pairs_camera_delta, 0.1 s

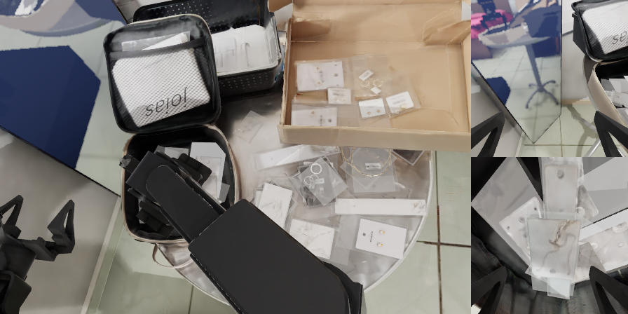R -98 84 732, 15 31 94, 54 -82 19, 93. L -346 86 690, 15 -77 62, 99 7 -15, 99. Camera 750, -13 -30 -95

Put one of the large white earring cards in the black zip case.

R: position x=+2 y=-28 z=-55 rotation rx=+0.9 ry=-0.5 rz=+0.4 grip=+1
